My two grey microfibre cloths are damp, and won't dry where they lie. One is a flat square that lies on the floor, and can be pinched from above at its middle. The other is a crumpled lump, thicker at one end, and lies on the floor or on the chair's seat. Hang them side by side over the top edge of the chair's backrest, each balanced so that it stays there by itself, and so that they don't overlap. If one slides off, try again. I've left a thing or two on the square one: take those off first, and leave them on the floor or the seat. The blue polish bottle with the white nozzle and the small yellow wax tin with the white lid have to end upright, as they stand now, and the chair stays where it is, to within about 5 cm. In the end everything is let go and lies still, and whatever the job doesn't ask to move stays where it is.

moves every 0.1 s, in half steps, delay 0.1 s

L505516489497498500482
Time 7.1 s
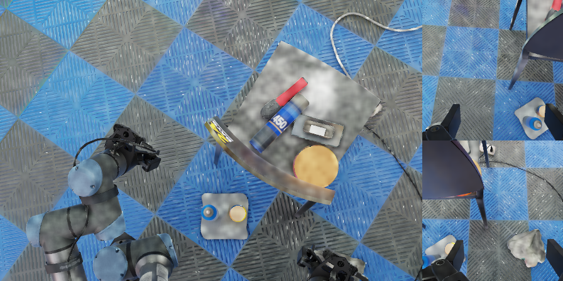C578 R557830231527588539584499445087 L433826310526587541586499448088

L513532479496496502482
L526566457492494504483
L535588442489492505500
L545614424484490505500
L549624419482488507500
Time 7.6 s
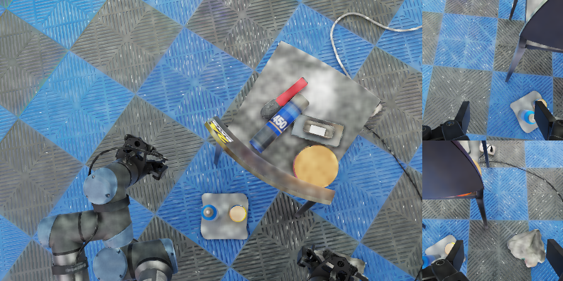C578 R557830231527588539584499445087 L437839302523590537588498452070

L550632418481488509500
L551634420484486508500
L549636427482486507500
L548640431482486507500
L546644437481488509500
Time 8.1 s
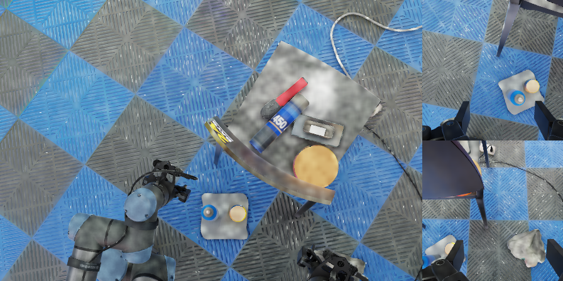C578 R557830231527588539584499445087 L449869284514596526592497462070

L545648439482488507500
L543650445482488507500
L541652451482486507500
L541654458481486509500
L538654461481486509500
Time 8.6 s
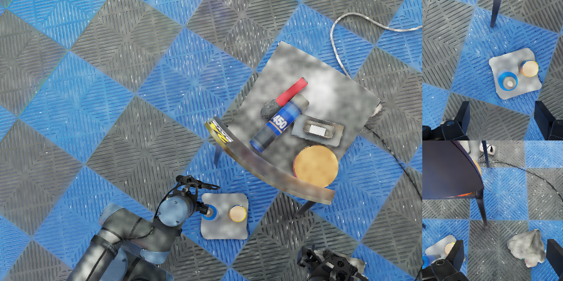C578 R557830231527588539584499445087 L458899273507599514596497471070

L535646466482488507500
L531636471485490507500
L523602479489492505500
L516576485490494503500
L508536493494498501500
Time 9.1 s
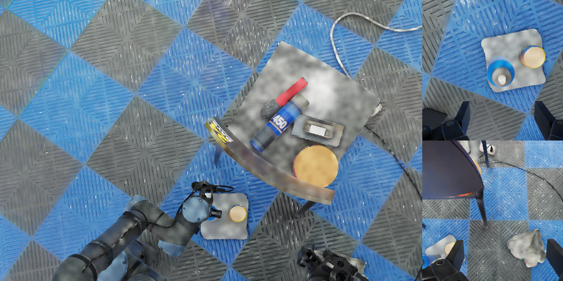C578 R557830231527588539584499445087 L465931266501600502598500480070

L505516496
hold
hold
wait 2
L502520501
L502540501
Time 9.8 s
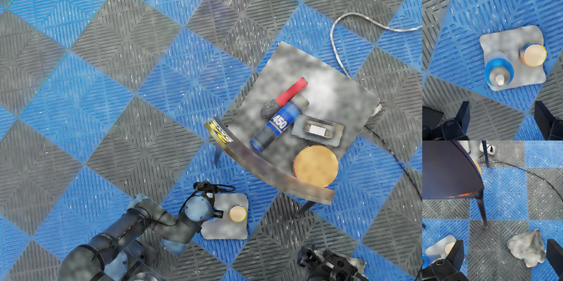C578 R557830231527588539584499445087 L466935265500600500598500481070

L502576501
L503596502
L503602502
L502594501
L501576498
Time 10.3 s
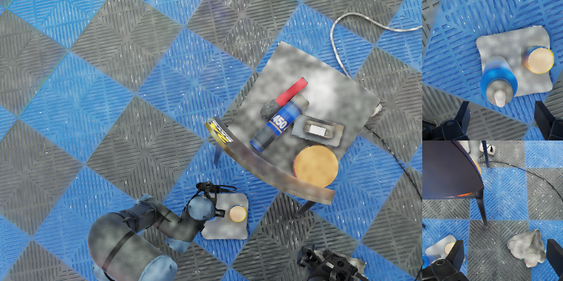C578 R557830231527588539584499445087 L468953266500600500598500481070

L498566496
L500544497
L498532499
L500516500
L500508500
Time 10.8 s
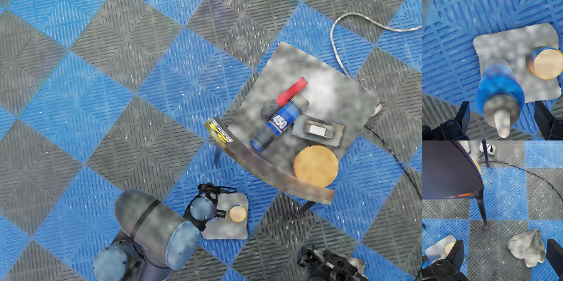C578 R557830231527588539584499445087 L468965266500600500598500481070

L500502500500500500460
L500500500500500500460
L500500500500500500460
L498500499500500500460
L498500499500500500460
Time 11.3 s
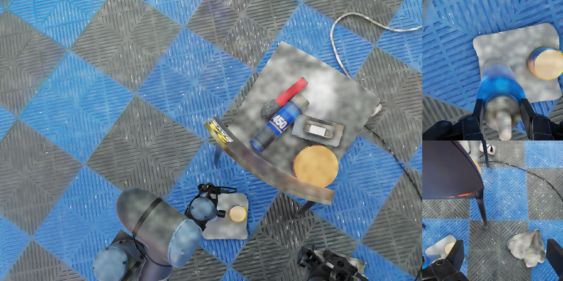C578 R557830231527588539584499445087 L468965266500600500598500481042

L498500499500500500460
L500500500499500502460
hold
hold
hold
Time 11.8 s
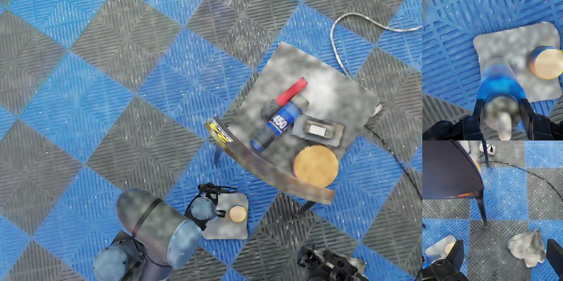C578 R557830231527588539584499445087 L468965266500600500598500481042

hold
L500480500
L500460500
L500444500
L500444500
L500466500
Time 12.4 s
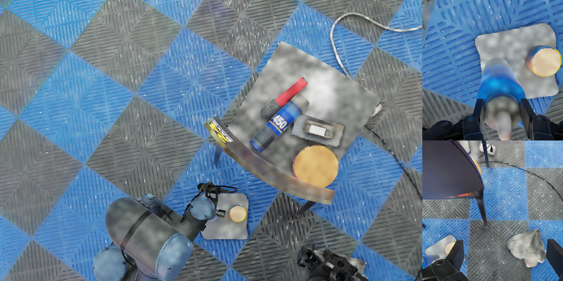C578 R557830231527588539584499445087 L467958266500600500598500481042

L502484501
hold
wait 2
L485498517
L472498532
L440498562
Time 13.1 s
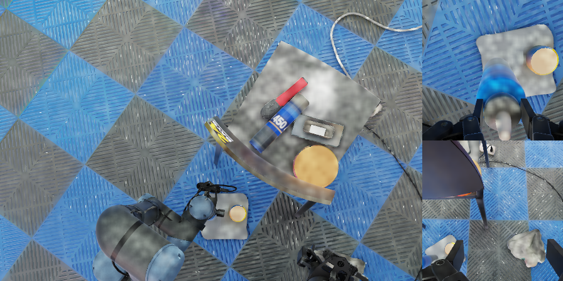C578 R557830231527588539584499445087 L467955266500600500598500481042

L420498583
L396496605
L390496613
L390496610
L395496609
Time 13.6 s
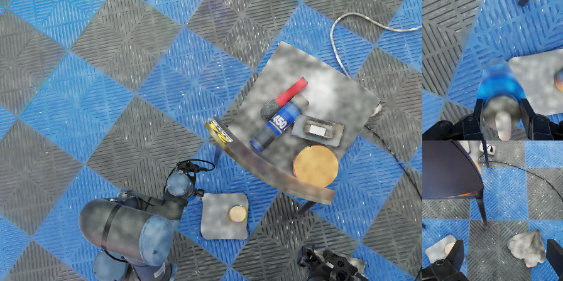C578 R557830231527588539584499445087 L446954288500600500598500481042

L422516579
L443538558
L475560524
L488564513
L500554500
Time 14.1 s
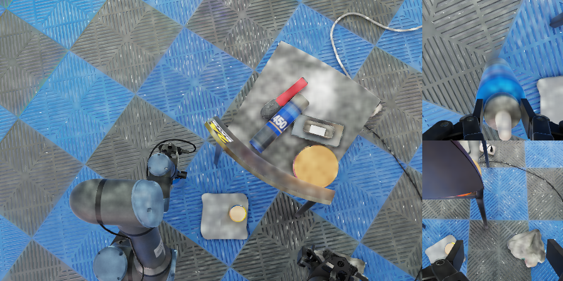C578 R557830231527588539584499445087 L432961302500600500598500481042

L500540500
L500518500
L500508500
L502500501501500498533
L500500500501500498533
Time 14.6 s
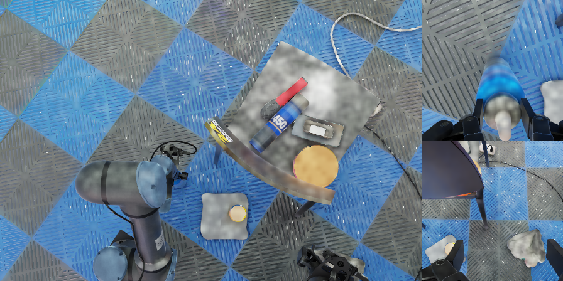C578 R557830231527588539584499445087 L432967302500600500598500481042

L500500500501500498533
L500502497500500500525
L501502498500500500512
hold
hold
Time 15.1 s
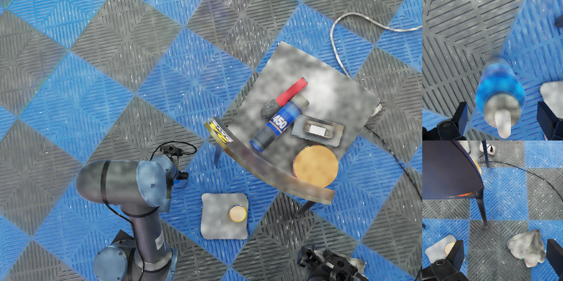C578 R557830231527588539584499445087 L432968302500600500598500481075

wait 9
L500476500
L500452500500498500500
L503406500500496500500
L507380498500494500500
L553396472500492500513
L598434447500492500513
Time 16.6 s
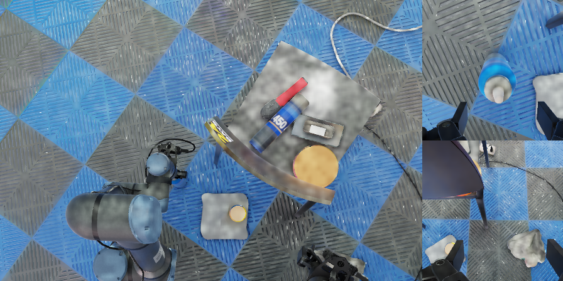C578 R557830231527588539584499445087 L433951301500600500599500483075

L634480425500492500512
L638494422502492501500
L639516421500492500500
L638524422500492500500
L632550428501492498500
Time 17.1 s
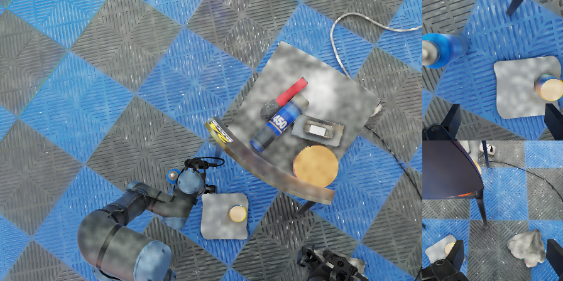C578 R557830231527588539584499445087 L462948285500600500599500490087

L627568427501492498500
L610598437500492500500
L600612444500494500500
L579622456500494500500
L566620464500494500500
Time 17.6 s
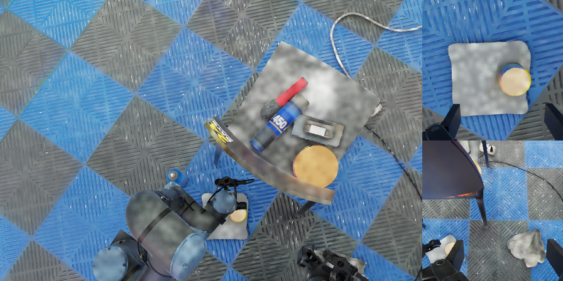C578 R557830231527588539584499445087 L488967270500600500600500496087

L545596476
L535572483
L516534492
L508514496
hold
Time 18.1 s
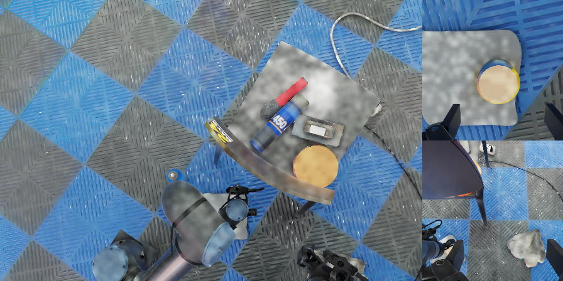C578 R557830231527588539584499445087 L496984265500600500600500498087

hold
L502518501
L502536501
L500568500
L501586498
L501592498
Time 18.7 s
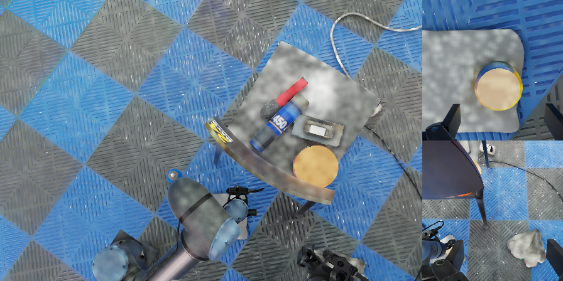C578 R557830231527588539584499445087 L496992265500600500600500498087

L500582500
L500564500
L502556501
L502540501
L502532501
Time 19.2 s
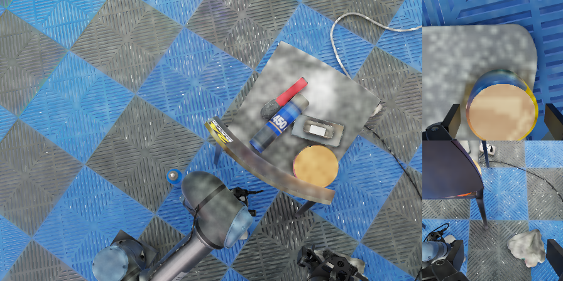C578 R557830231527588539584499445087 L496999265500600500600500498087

L500514500
L502506501
L502500501500500500460
L502500501500500500460
L502500501500500500460
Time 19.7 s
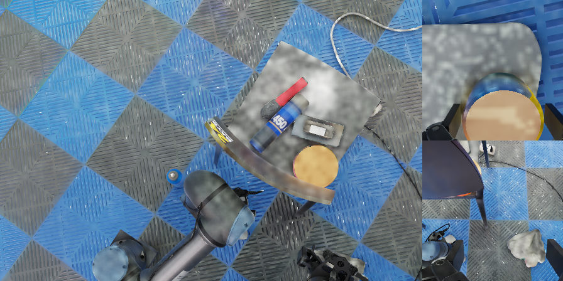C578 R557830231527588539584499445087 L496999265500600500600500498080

L502500501500500500460
L502500501500500500460
L500500500500500500460
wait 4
L500480500
L500460500
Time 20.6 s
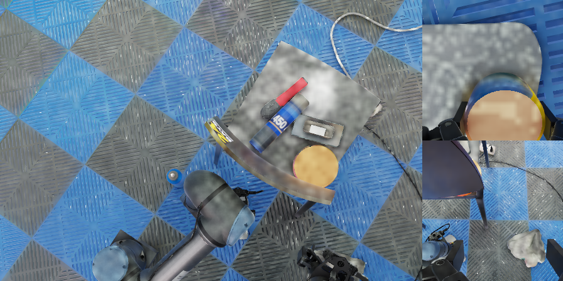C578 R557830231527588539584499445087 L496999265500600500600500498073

L500444500
L500444500
L500464500
L500484500
hold
